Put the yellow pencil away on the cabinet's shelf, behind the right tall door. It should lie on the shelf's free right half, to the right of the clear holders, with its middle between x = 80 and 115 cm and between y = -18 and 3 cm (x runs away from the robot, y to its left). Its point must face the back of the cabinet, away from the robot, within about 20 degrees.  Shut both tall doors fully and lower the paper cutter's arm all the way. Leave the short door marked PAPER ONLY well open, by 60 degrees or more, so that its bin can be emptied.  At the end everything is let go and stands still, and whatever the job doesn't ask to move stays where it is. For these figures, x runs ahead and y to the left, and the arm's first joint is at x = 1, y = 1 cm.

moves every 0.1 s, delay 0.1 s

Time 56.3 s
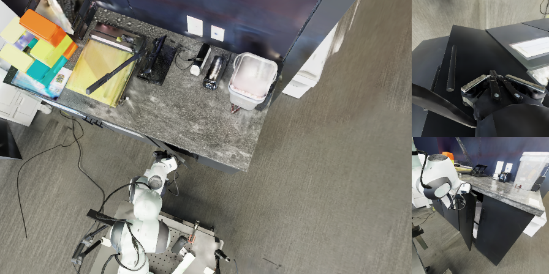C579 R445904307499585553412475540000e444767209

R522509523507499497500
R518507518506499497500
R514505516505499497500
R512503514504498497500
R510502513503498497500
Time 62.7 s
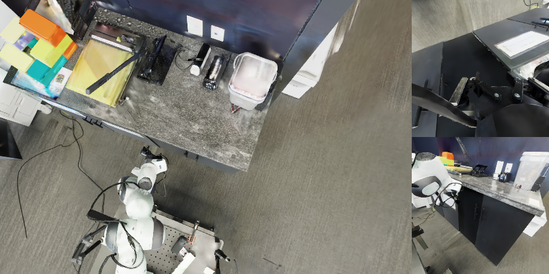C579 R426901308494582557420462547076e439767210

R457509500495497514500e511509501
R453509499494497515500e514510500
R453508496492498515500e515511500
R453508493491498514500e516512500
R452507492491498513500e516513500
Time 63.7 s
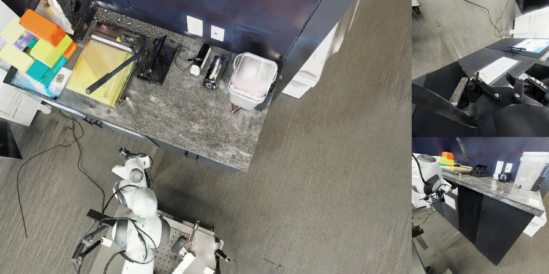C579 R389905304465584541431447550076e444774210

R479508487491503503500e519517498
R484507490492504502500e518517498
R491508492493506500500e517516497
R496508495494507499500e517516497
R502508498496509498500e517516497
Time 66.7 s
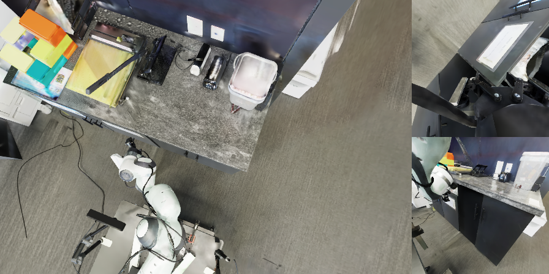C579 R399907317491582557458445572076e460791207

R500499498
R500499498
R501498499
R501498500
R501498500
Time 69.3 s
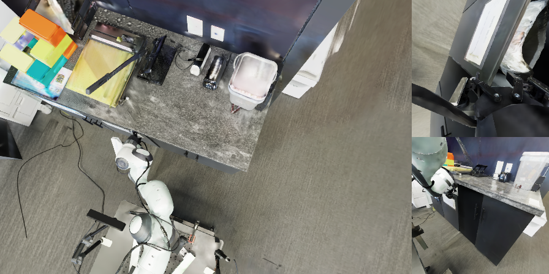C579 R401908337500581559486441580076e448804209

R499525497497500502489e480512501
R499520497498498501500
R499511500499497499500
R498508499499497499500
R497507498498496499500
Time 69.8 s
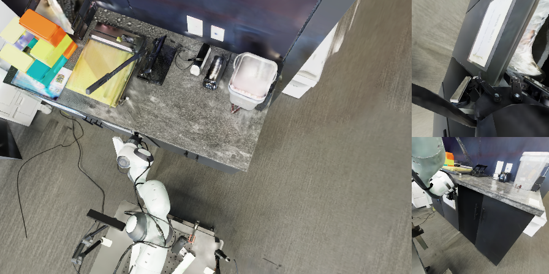C579 R401912336500582558487443581065e444806209

R496507498498495499500
R496507497498494499500e489498502
R495507496498494499500e488497503
R494507495498493499500
R494507494498493498500
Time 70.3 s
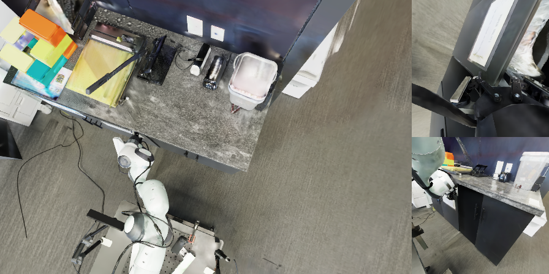C579 R402912335499582557483444581065e444804209

R493507493498492499500
R492507492498492500500
R490508490497491500500e495497501
R489508489497491501500e496495502
R488507487497490500500
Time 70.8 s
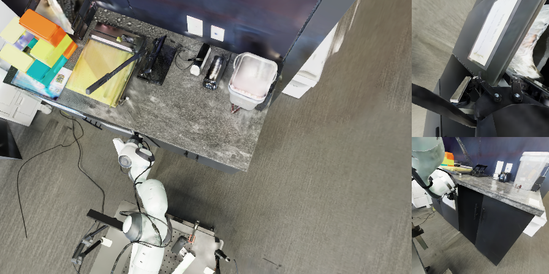C579 R402912335497582557477444580065e443803210

R488507486497490500500
R487507485496490500500
R487507484496489500500
R486507483496488501500
R486508481496488501500
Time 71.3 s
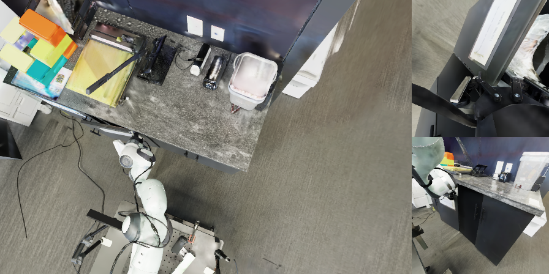C579 R401912334495583555469446578065e443801210

R486508480496488502500e503493501
R486508479496488502500e504492501
R486508478496487501500
R487508478496487501500
R487508477496486501500
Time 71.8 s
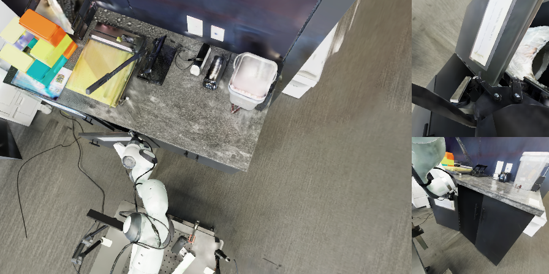C579 R401912331490584553460448575065e445799210

R488508477496486501500
R488508476496486501500
R488508476496486502500
R489508476496486502500
R489508475496486502500e510494498
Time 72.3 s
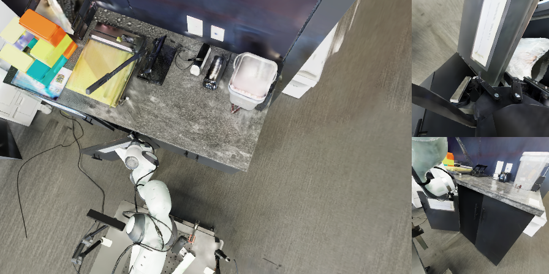C579 R401911327486586550449451570065e449797210

R490508476496486502500e510494498
R492508476496486501500
R494507477497486500500
R496507478497486500500
R496507481497490501500
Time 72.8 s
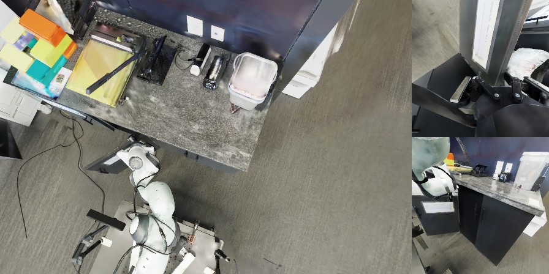C579 R401911323480587546438453563065e453795209

R497507482497490501500
R499507483497490500500
R499506486498491500500e506497498
R500506488498492500500
R500505489498492500500
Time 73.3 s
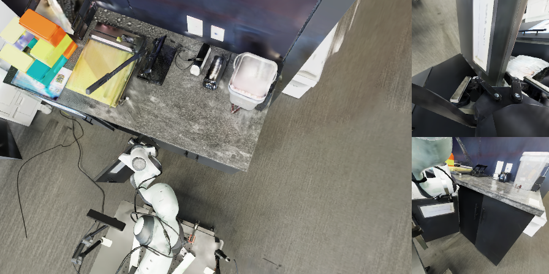C579 R401912319476587542431454556065e457795208

R500504492498494500500
R501503494499496500500
R500503495
R500503497
R501503498
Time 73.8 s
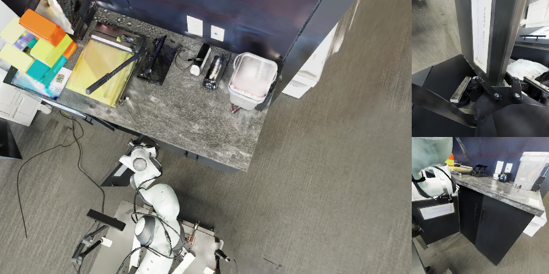C579 R401913317475588540428455553065e458794207

R502502500
R502502500
R502502500
R502502500
R502502500
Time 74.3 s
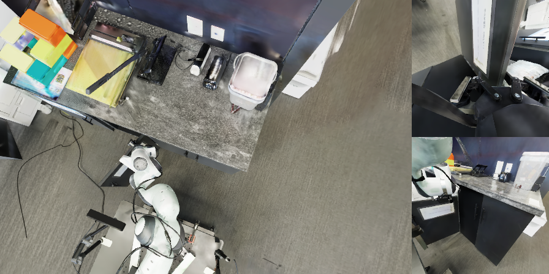C579 R401913317474588540428455553065e458794207

R502502500
R503490496
R505478492
R503458486
R501440481
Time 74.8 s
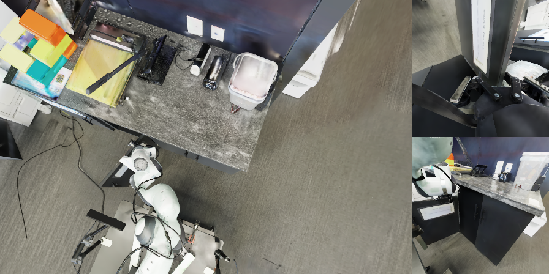C579 R401911316474588540428455552065e458791207

R497426479500500499500
R494419477502498498500
R492418481505493494495
R492420484508489491495
R493422490511486489490
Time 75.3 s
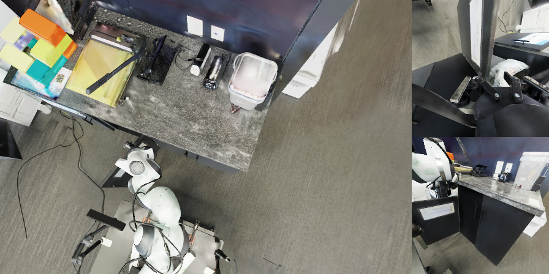C579 R402888311474588540424456548062e463770203

R494424494512484487494
R495425498514482486490e503450476
R495424500515480486494e503454475
R496425501515480486490
R498425502515480485495
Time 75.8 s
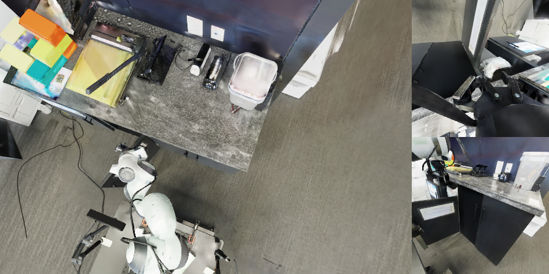C579 R401860308478585548409464522049e463749195

R497424503515480484490
R496422503516479484495
R495421504516480485490
R495421504516481485495
R494420506515482487490
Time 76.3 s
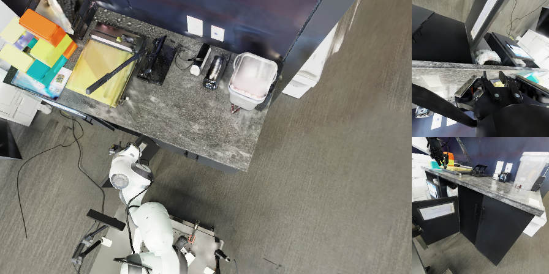C579 R402839308480581556402478496036e463736187

R493419509515484488495
R491418513514487491491
R490417517513489492500
R488416521512493494493
R488415525512495495500
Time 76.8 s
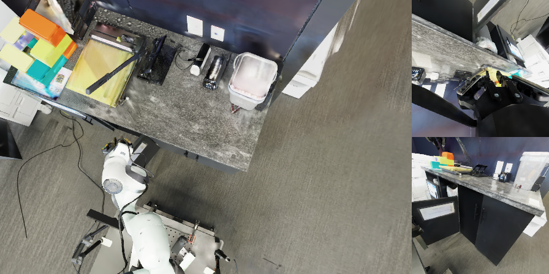C579 R401813311479574564404495474025e462727177

R491434522509498497494e500495493
R490431528509500499500e500498498
R490425534509502501500
R491435531508502502500
R490428535509503503500
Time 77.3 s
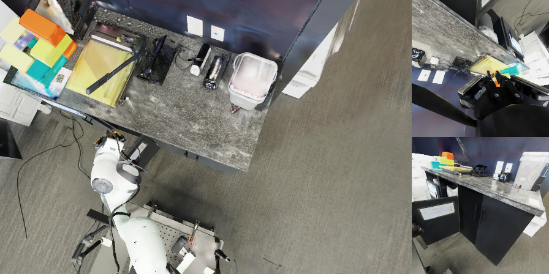C579 R398794317481570569404502472019e461724175

R488423538509504504500
R489435533507503504495
R486428537508503504495
R485422539508504504495
R488434534507503504500
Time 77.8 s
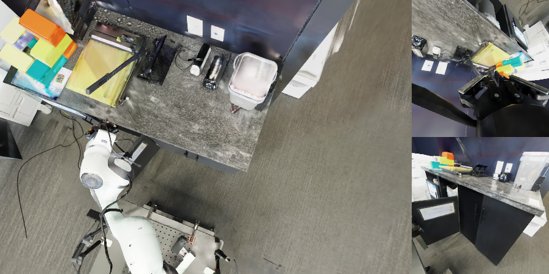C579 R396779324483566573403502475014e459724176

R487435539507503504500
R486438543507503505500
R486449552506502505500
R485460560505502506500
R486473554504501507500
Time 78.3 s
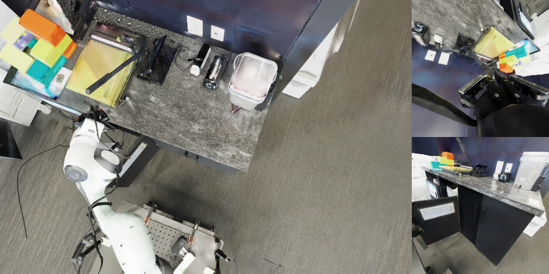C579 R393762334487562577402506479014e453726181

R487486557503500507500
R489494559502500507500
R491496557502500506500
R491501550503501506500
R491506542503501505500
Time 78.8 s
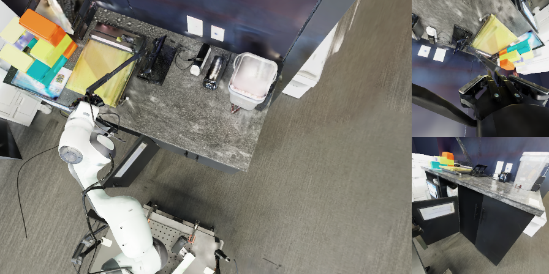C579 R387762350485562577402504478014e447736193

R493511525503501504500
R495517511503502503500
R494529500502502503500
R492541492502502504500e514506501
R493542490501502503500e514505500
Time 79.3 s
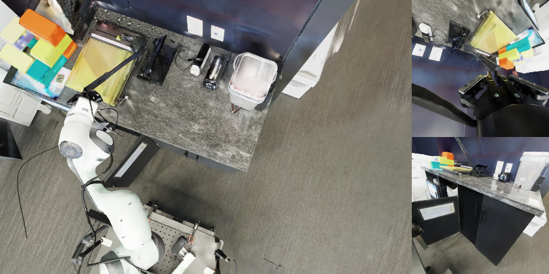C579 R385763352484561578403503477013e445739196

R500500500500500500500
R500500500
R504490508
R502487510
R502486511502501503500
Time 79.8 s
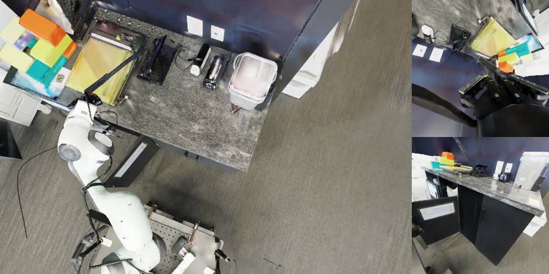C579 R384767349486562577403507476013e446739196

R502487511502501504500
R502487511502501504500
R502487511502501504500
R502487511502501504500
R503488511502501504500
R504491510502501503500
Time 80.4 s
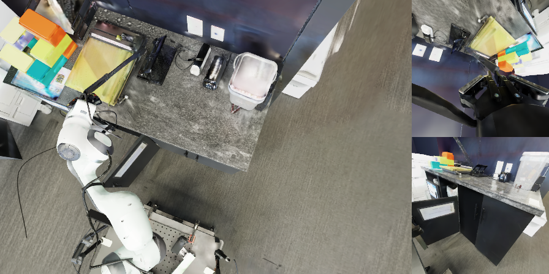C579 R384765350485562577403505476013e446739196

R503495508
R501498505
R498499502
R497499500
R497498499
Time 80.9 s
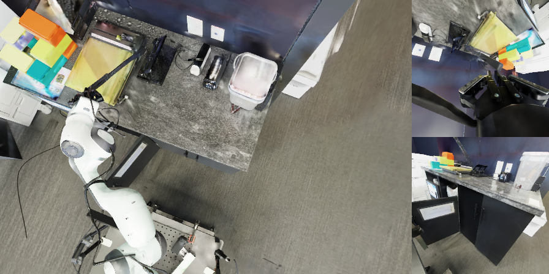C579 R385764352484561578403503477013e447742198

R499498499
hold
R502499499
R502500499
R502500499
R502500506500501501500
R502499512501502502500
R501499516501502503500
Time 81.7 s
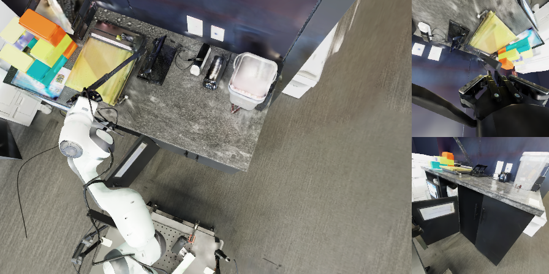C579 R385763353484560578403504477013e446742198

R499500515501501503500
R497502515501501504500
R497503514501501504500
R498502514501501504500
R498501514501500503500
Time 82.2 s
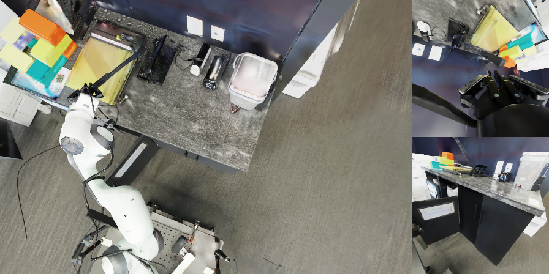C579 R385762357484559579402501480013e443745200

R498500514501500503500
R497500514501500503500
R497501511
R497502508
R497502505
